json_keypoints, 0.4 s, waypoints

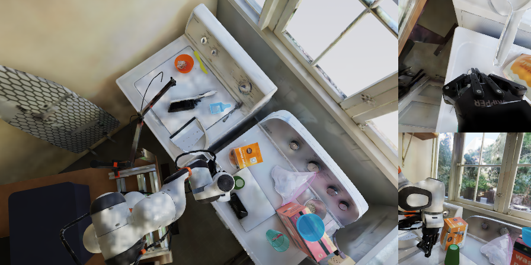R 417 90 81, -2 1 -100, 76 65 -1, 4. Camera 320 123 1345, 4 19 -98, 98 -20 1
{"arm": {"points": [419.4, 88.5, 201.4, 407.5, 81.8, 81.6, 426.2, 97.6, 81.3]}}

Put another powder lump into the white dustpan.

{"arm": {"points": [384.8, 252.0, 237.8, 380.1, 242.8, 117.8, 389.2, 260.6, 117.8]}}
